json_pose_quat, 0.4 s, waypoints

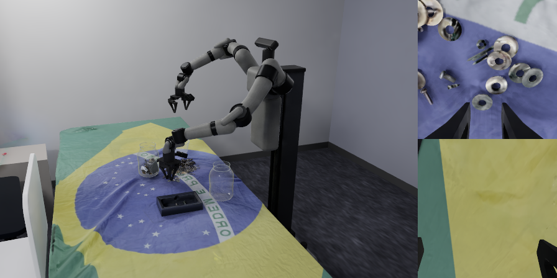R 306 -475 190, 0 -1 -100, 91 42 -1, 89. L 522 72 21, 1 0 -100, -50 87 0, 24. Camera 918 1697 822, -32 -88 -34, -94 34 0
{"right": {"position": [0.306, -0.475, 0.190], "rotation": [0.000, 0.537, 0.844, -0.005], "gripper": 0.089}, "left": {"position": [0.522, 0.072, 0.021], "rotation": [0.003, -0.258, 0.966, 0.000], "gripper": 0.024}}

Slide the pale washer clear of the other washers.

{"right": {"position": [0.305, -0.474, 0.190], "rotation": [0.000, 0.536, 0.844, -0.004]}, "left": {"position": [0.521, 0.070, 0.009], "rotation": [0.000, -0.259, 0.966, -0.004]}}
